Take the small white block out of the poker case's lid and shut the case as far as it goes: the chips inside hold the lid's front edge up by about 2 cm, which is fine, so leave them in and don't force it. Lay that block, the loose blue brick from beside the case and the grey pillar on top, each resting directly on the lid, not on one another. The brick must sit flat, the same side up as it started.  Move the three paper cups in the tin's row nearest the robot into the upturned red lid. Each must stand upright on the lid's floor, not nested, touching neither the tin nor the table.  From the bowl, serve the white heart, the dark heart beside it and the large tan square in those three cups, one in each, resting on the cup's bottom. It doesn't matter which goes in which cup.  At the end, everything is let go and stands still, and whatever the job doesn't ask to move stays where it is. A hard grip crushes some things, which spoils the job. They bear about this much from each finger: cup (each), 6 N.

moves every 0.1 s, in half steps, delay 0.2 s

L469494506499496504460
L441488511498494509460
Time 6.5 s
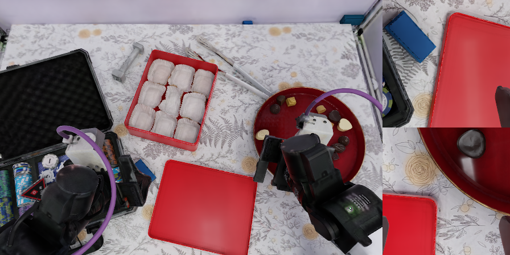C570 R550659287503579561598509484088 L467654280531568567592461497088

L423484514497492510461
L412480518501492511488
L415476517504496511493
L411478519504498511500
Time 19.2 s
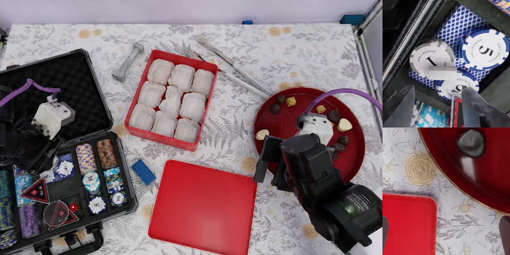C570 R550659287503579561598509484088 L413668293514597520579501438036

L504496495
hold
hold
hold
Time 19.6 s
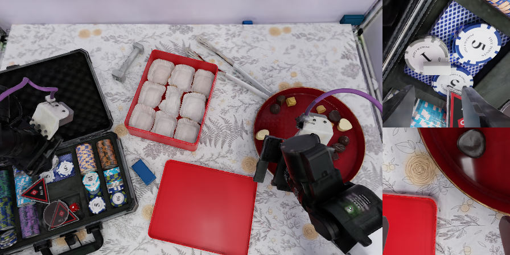C570 R550659287503579561598509484088 L414667292517597518578498438036

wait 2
L497510503
L496518502
L497526503
L499532502
L500538497
L501540496
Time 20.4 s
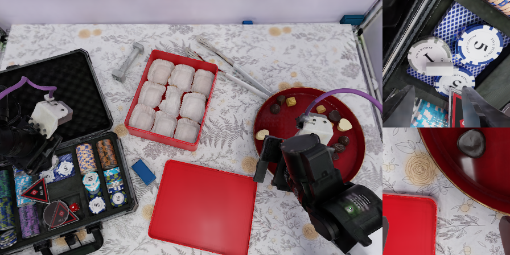C570 R550659287503579561598509484088 L414667293517596520578499438036

L500540497
L500540497
L500536497
L501530496
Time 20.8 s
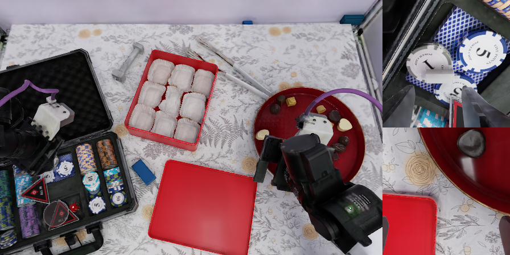C570 R550659287503579561598509484088 L414669293517596520578499438036

L501524496
L499522494
L501522493
L501522493
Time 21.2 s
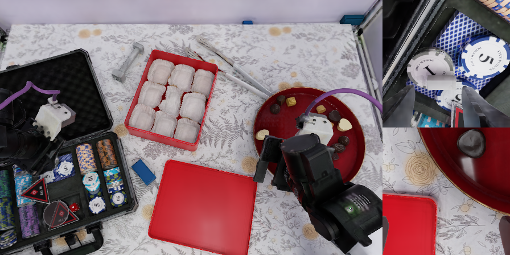C570 R550659287503579561598509484088 L414671293517596521578499438036

L501518493
L500512497
L500504500
hold
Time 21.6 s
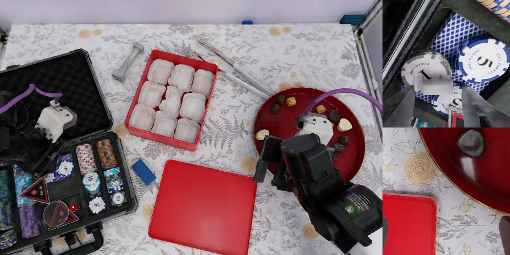C570 R550659287503579561598509484088 L414673292517597519578498438036

hold
hold
hold
L500500497499500502478
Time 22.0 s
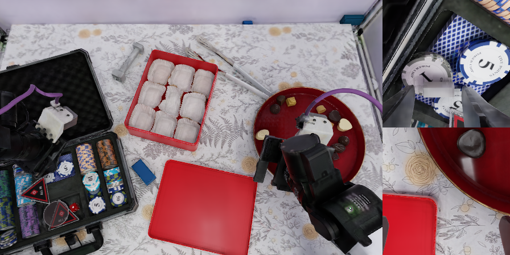C570 R550659287503579561598509484088 L414673292517597519578498438036

L500500497499500502477
L500500497499500502483
L500500497499500502492
L500500497499500502492
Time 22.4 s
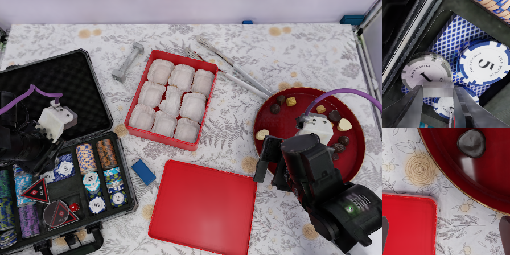C570 R550659287503579561598509484088 L414673292517597519578498438023

L500500497499500502492
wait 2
L498476499
L498452499
L525428492500496500490
L553406492503490500490
L580420486504484498490
L595438480504480498490
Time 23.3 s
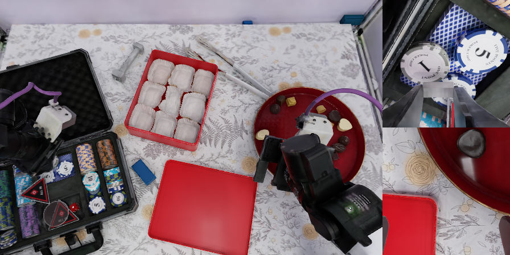C570 R550659287503579561598509484088 L414670291516597517579498438023

L591460475504474498490
L589476475503472500490
L587484474501470498490
L586486478504468498490
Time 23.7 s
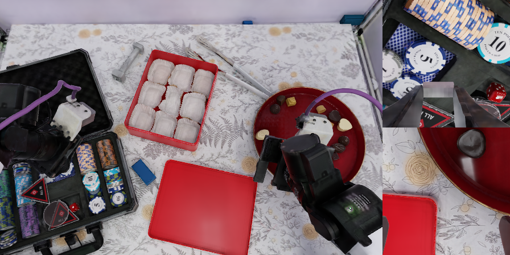C570 R550659287503579561598509484088 L429663289515597519581498441023

L586484481507468498490
L587484484507466498490
L588482488510468498490
L589482491510466498490
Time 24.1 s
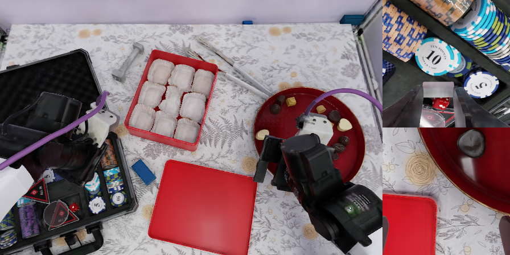C570 R550659287503579561598509484088 L443663284513598517586498449023

L590482492511466496490
L592482496511466496490
L594482500511468496490
L598482504509468495490
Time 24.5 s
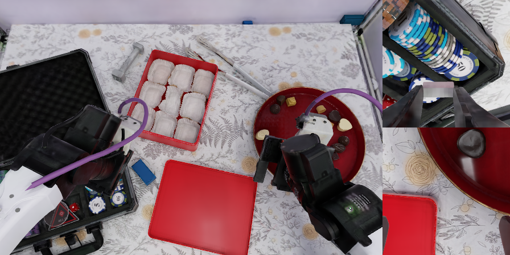C570 R550659287503579561598509484088 L456663278510598518590499457023

L597482503509468495490
L594492500508466496490
L592502496508464496490
L588510495507464498490
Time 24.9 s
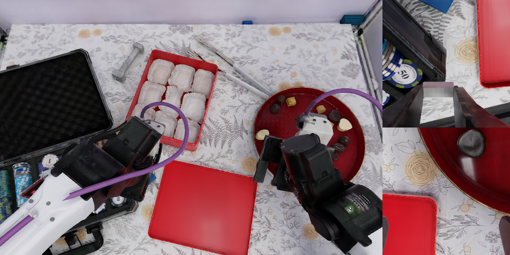C570 R550659287503579561598509484088 L470663276508598520594499466023

L577530499507468498490
L569542505509474495490
L558550512509480495490
L544538516511486493490
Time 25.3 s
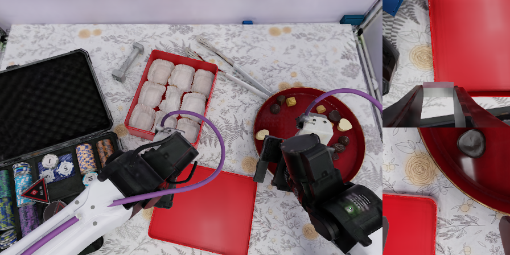C570 R550659287503579561598509484088 L482668272504598520597501477023

L530540514509490495490
L520538514508492496490
L514538514508494496490
L514536514508496496490
